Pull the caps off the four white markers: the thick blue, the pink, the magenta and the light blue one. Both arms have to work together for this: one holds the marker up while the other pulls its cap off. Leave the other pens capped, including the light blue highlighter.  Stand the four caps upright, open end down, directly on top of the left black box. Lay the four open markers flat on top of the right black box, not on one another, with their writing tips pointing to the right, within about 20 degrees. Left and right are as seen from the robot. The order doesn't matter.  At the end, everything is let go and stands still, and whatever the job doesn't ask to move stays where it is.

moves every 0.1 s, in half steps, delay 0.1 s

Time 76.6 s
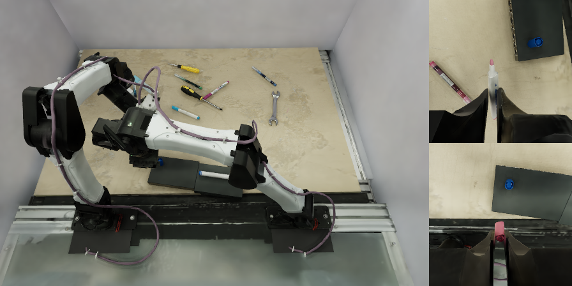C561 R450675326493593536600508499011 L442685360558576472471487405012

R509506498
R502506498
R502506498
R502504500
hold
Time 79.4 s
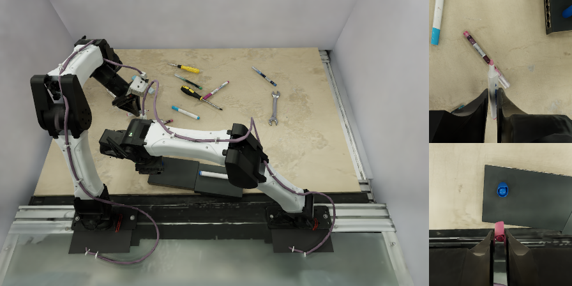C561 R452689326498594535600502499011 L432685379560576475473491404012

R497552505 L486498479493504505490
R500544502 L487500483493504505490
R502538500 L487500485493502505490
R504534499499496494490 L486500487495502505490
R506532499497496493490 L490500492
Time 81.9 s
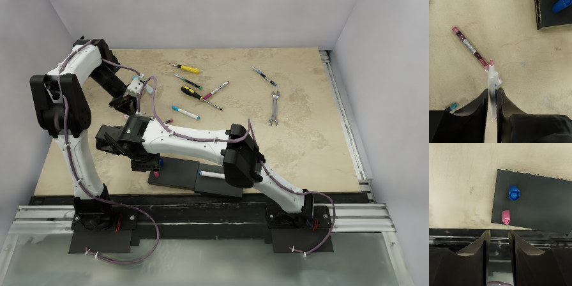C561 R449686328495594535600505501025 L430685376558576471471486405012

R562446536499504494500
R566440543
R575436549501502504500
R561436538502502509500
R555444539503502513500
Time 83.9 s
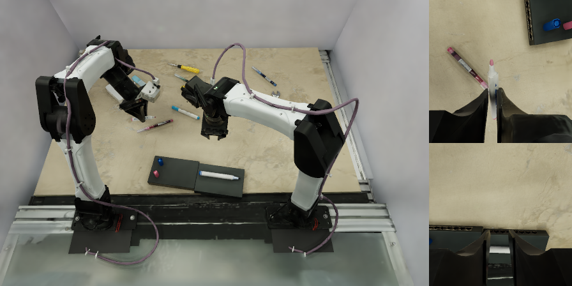C561 R502682356502594535599503487025 L442683370549581468468482407012

R545476547516506512500 L549498472502498529490
R542476550516506510500 L548502469501496531490
R550474560518508510500 L553502462505494534490
R542476550517506508500 L545500471504496528490
R542470552517506508500 L549500472509494526490
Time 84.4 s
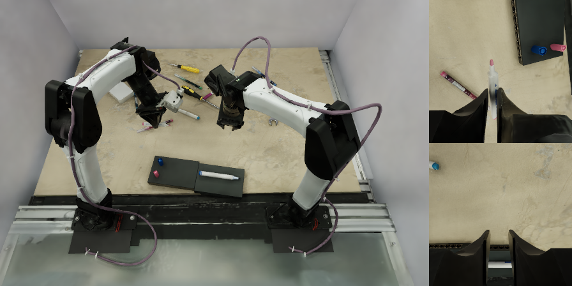C561 R514681366503592539598506479025 L455681361536587466466478408012

R537464555519506506500 L551502474511490527490
R547460568521508507500 L558504470514488528490
R539460558519508506500 L550504476511490523490
R535454563521506507500 L556504477514490519490
R533446566523506505500 L557506482517488518490
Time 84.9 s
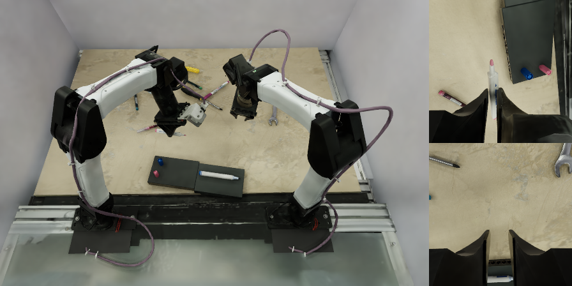C561 R523680375506590542596506473025 L467680353525592470469479407012

R538438580525508506500 L565506482519486518490
R530444570523508505500 L556504486517488514490
R528450568522508503500 L563504485518488512490
R529458564518508502500 L568504490521486509490
R538458572518510500500 L580506491523484507490
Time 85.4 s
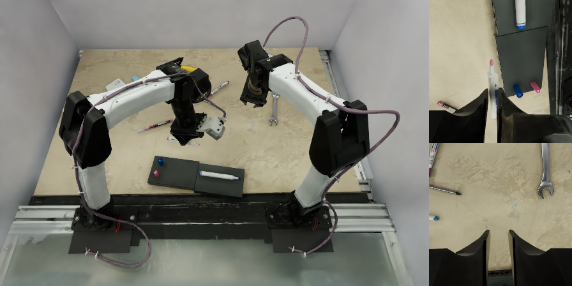C561 R530673385507587549595510469025 L477681346518595477473482405012

R534464561516508500500 L572504497520486504490
R524468548516506500500 L577508494520486502490
R516470540515504499500 L579518493518486504490
R515468542515504499500 L587526488520484504490
R514470540515504499500 L577524492516488503490
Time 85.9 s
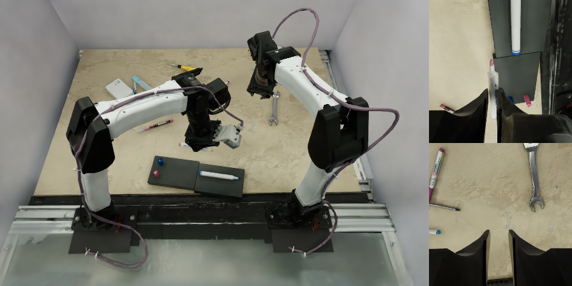C561 R536670392510585552593510465025 L489681339517597485477489403012

R508476530513504499500 L577526486516488500490
R501480523513502499500 L572526489517486498490
R500480520512502501500 L570528491517484498490
R500478520512502501500 L567528492515486497490
R500480520512502501500 L558526496513490499490
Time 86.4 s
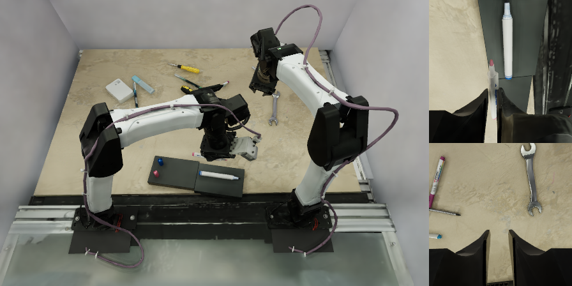C561 R538670393511585552593510464025 L498683333517598490479493402012

R500480518510502500500 L547528508513490497490
R499482516508500500500 L540530515511492496490
R500488510506500499500 L533534515511492496490
R499494504 L530540513509494498490
L524546511508494502490
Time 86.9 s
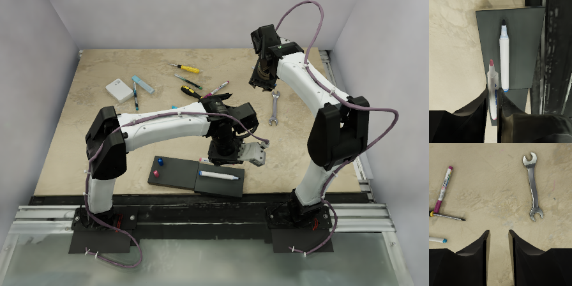C561 R538667396511582557593512464025 L503685330520598493482497402012

R501502496 L520546511508494502490
R499504496 L521546509507496504490
R499502496 L519544506507496504490
R499504496 L521538509508496502490
R499504496 L516534510506496501490
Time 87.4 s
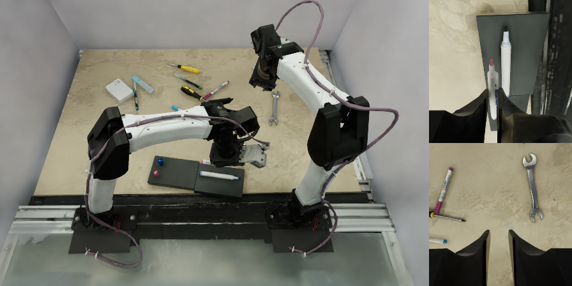C561 R538667396511582557593512464025 L504688330520598494483497402012

R499504496 L514530511505496503490
R501502496 L514528511505496503490
R501502496 L514526509505498503490
R501502496 L514526511505498503490
R499504496 L514522509506498501490
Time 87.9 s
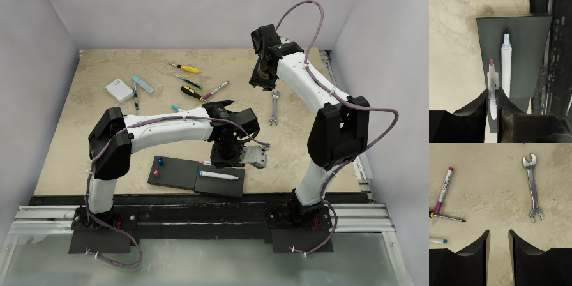C561 R538667396511582557593512464025 L504691330519598494483498401012

R501502496 L513512507
R501502496 L511500506
R501502496 L505494503
R501502496 L502494502
R501502496 L500496500
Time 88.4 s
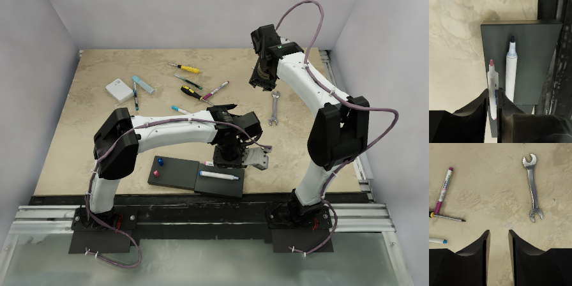C561 R538667396511582557593512464025 L506693331519598497484500401012

L500496500
L500496500
L500496500
L500496500
L500496500
L500496500
L500496500
L500496498
hold
L500496498
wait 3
L500508500
L500520500
L500528498500498500490
L498538498
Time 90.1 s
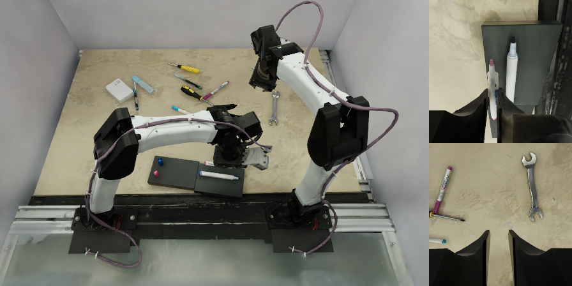C561 R538667396511582556593512464025 L506693332519598497484500401012

L495540497
L495540497
L497536497
L497534497
L495532497
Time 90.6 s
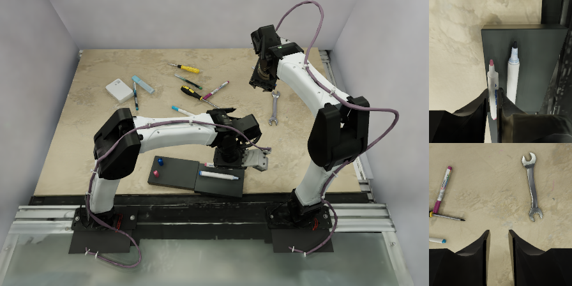C561 R538667396511582556593512464025 L507696332520598498484501401012

L493532496497500505490
L491530496497500505490
L491530496497500505490
L491530496497500505490
L491530494497500505490
L491528494497500505490
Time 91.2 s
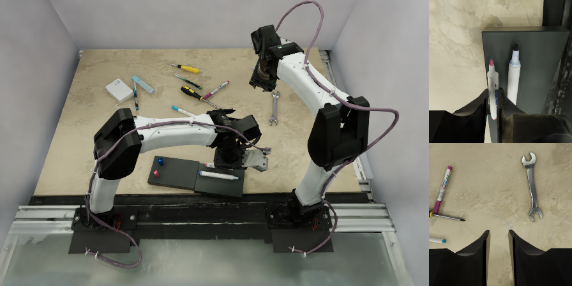C561 R538667396511582556593512464025 L506697332521598498484501401012

L495520497
L498512500497500503514
L500502500500500500505
hold
hold
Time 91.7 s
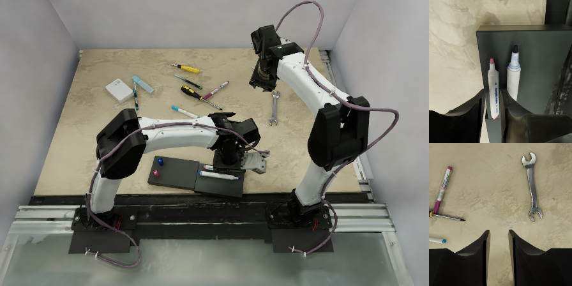C561 R538667396511582556593512464025 L506700331519598497484500401019

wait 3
L500492500
L500486500
L500474500
L500464500
L500444500
L504426501
L502410509505504495500
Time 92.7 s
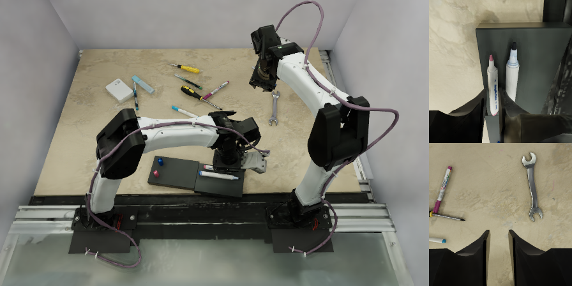C561 R538667396511582556593512464025 L506697331518598497484500401017

L497404514512508492500
R495502505500502500500 L491410523521518488514
R492502510 L491412531532526483514
R478502526502508498500 L491418543542530478510
R468504542503514497500 L490432547548532478500
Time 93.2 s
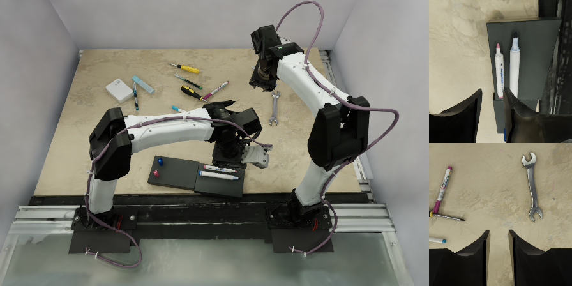C561 R538667395511582556593512464025 L505686334524597503477508403030

R449508563505520495500 L492442554552532479500
R441520571506524493500 L500444555554532479500
R440528569506528491500 L502440558556530477500
R440530567508530490500 L504436558556530477500
R461522549508526490500 L506442548547522482500
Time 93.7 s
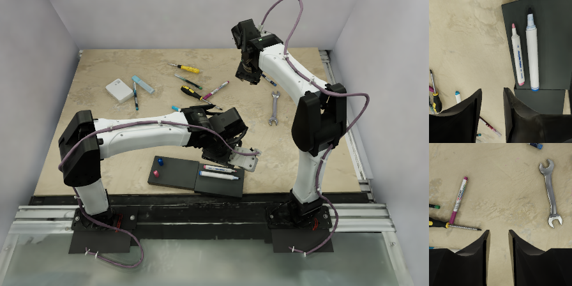C561 R527669405517580557590511459025 L502683339532593518463530412030

R459524546510526490500 L506438546547520482500
R456530544513526488500 L502438546549520482500
R462522541512522490500 L498446538542516485500
R453536539512522490500 L495436540547516484500
R452542534512524490500 L497430542551516482500
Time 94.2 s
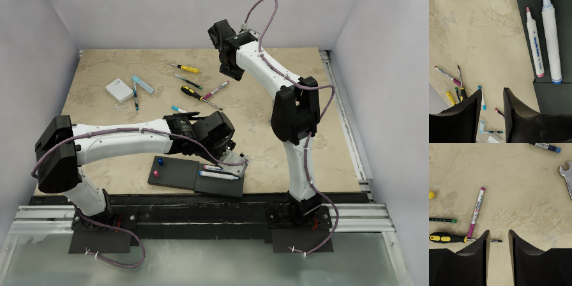C561 R515673413525576560587510451025 L499678343542585533455551426030

R464530535514522491500 L494440536544512485500
R456542531514522491500 L490434537548510486500
R460548524515522489500 L490430537550510486500
R465538527516520491500 L489436532546508487500
R471544522514518491500 L485434532544506487500
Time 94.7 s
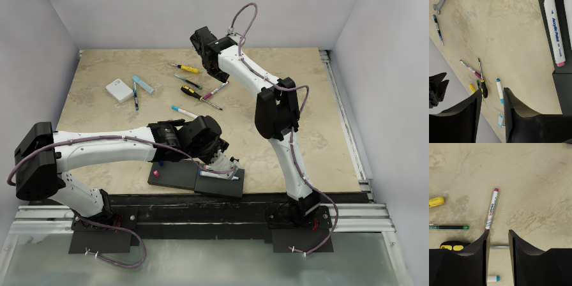C561 R506678418531571563583512445025 L496675347548576544452565441030

R480542518512516490500 L487434530542504487500
R483536521514516493500 L486440528539504488500
R486534519512514492500 L489442524537502490500
R492532517510512494500 L491444523533502491500
R498530518510510494500 L493448521529500490500
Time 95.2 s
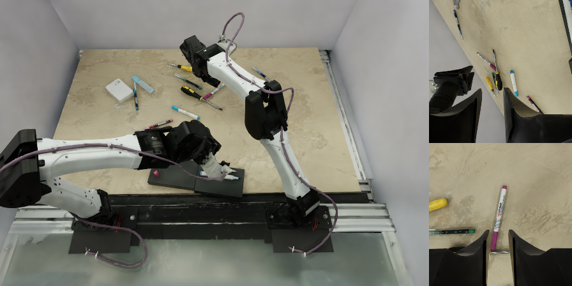C561 R501684420536568564580513442025 L492671349552567553451575455030

R505528515508508493500 L492450519526498491500
R506530518508508493500 L490452516524498491500
R506536518505508495500 L490454516524498491500
R506542518505508495500 L488454516523498491500
R509542516504506493500 L493456515520498492500
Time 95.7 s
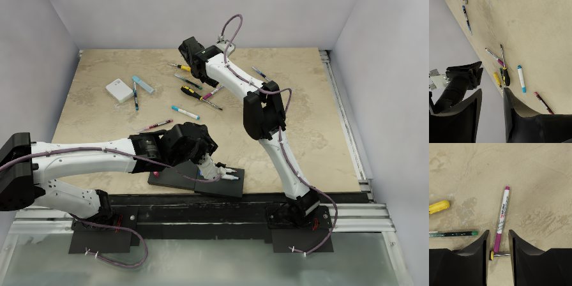C561 R500685421536567565580514441025 L491669350554561558451578463030

R507538514504506493500 L497458514516496491500
R508534512504506493500 L499462512514496491500
R508532510504506493500 L499464512512496492500
R508532510504506493500 L497466512512496492500
R508530510504506493500 L497466512512496492500
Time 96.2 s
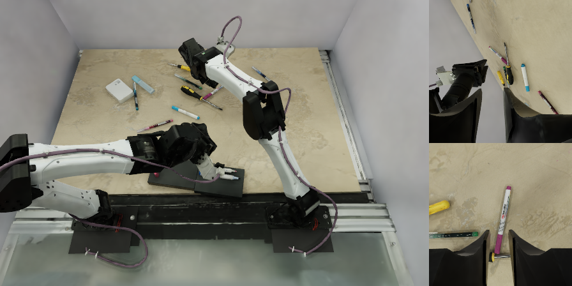C561 R500687422537566565580514441025 L490668350554559560451580466030

R506524510503506495500 L498470508510496494500
R505518505501504496500 L499478506507498495500
R503506503 L499490504
R500494502 L500498502
R498488502
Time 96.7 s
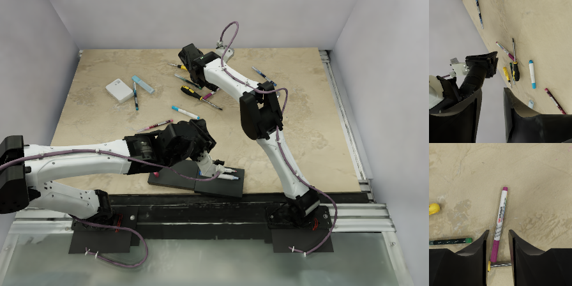C561 R501692422540565565579511440025 L490664351555554563454583469030

R498490502
R500490502
R498490502
R498490502
R498490502
R498492500
R498496500
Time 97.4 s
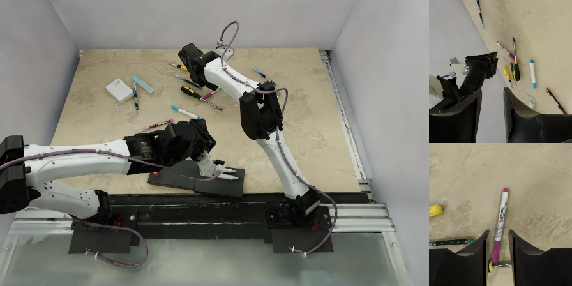C561 R501691423540564565579512439025 L490664352555554563454583469030

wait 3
R501502496
R501502496
hold
hold
R505518503
R508534510
R511550515
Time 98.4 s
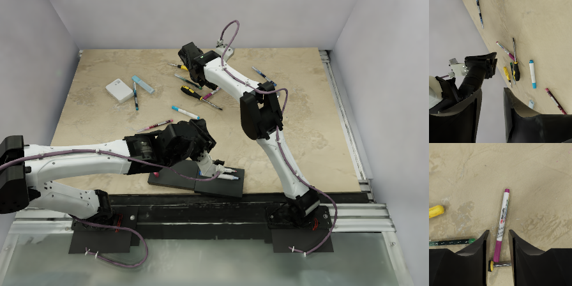C561 R501691423540564565579513439025 L490664351555554563454583469030

R514562519
R515562524
R511560525
R507558522
R504562517
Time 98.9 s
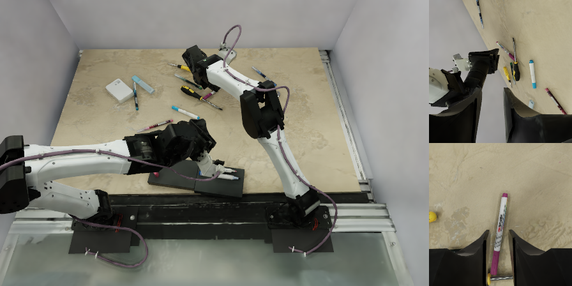C561 R503696426541564566578514439025 L490664351555554563454583469030

R504558511
R504552511
R505546507
R505542507
R505540505
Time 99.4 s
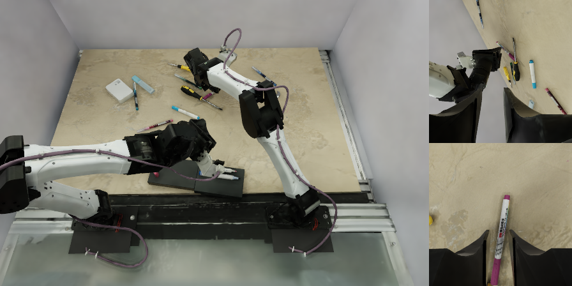C561 R503699427540564566578514439025 L490664351555554563454583469030

R503538503
R504538501
R504538501
R504538501
R504534501
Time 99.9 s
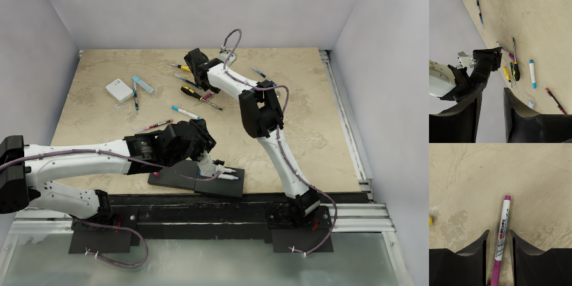C561 R504700428540564566578514439025 L490664351555554563454583469030

R504522501496498499475
R502506502500500500475
R500502500500500500485
R500502498500500500491
R500502498500500500491
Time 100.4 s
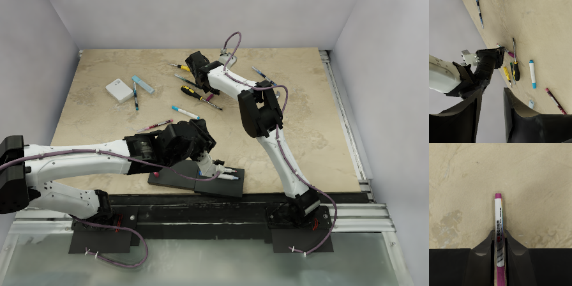C561 R504704428540564565579513440009 L490664351555554563454583469030

R500502498500500500491
R500482498 L497490485499500504500
R500464498 L492482470498500508500
R499436494 L491478474498498510500
R498406491498498502491 L493470484498496508500
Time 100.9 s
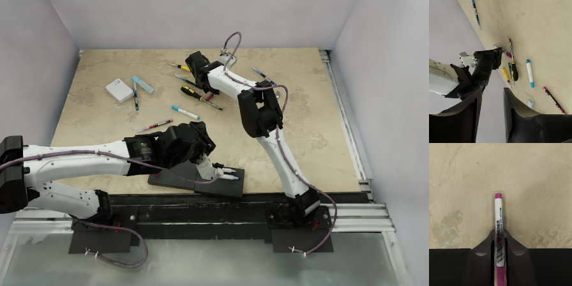C561 R504703428540565565579512440009 L489665347554558561448580469030

R497412495 L493468503500492502500
R491412474496496509491 L495478515500492498500
R486410452492492517491 L498488520501492496500
R482402443491490523491 L501488525501492496500
R475384429494488529491 L503488523501494496500
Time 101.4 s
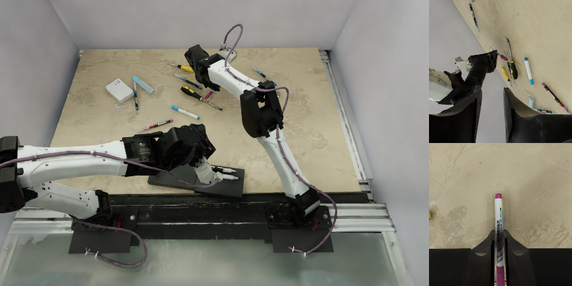C561 R504698424536570561580510441009 L489663347552560561446578469030

R468376423496488536491 L506488518501496496500
R470394424496488536491 L510486512501496494500
R465410417494488538491 L510486510501498494500
R462426410494486538491 L510486510501498494500
R462434412494488538491 L510486510501498494500
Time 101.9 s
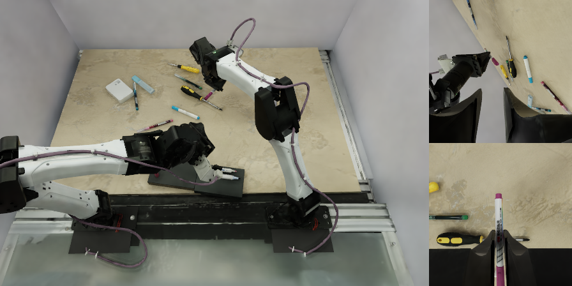C561 R502687410521580557582518445009 L488664348551560561446578468030

R462430412496488538491 L510484508501498494500
R461422416499488543491 L507488506
R465426417499488541492 L503492503
R467432417498490538491
R467436427500490537492
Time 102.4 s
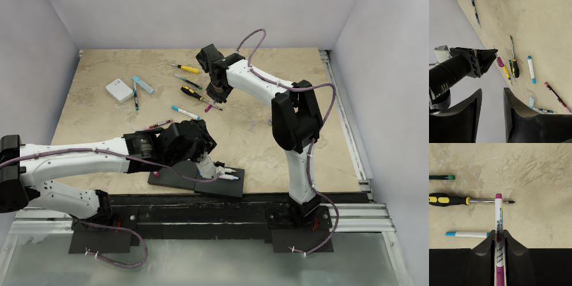C561 R501684394506586550582524448009 L489662350552559562449580468030

R469444434499492533492
R474450443499492531492
R473450465503496525491
R475452472506496522492
R477452474506496520492
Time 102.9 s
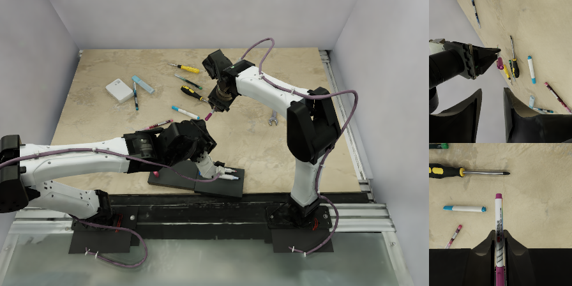C561 R500681383493589545581532450009 L489662350552558562449580468030

R480456471506496520492
R479452473506498520492
R478450477506498518492
R480452479506498518492
R480456477506498518492
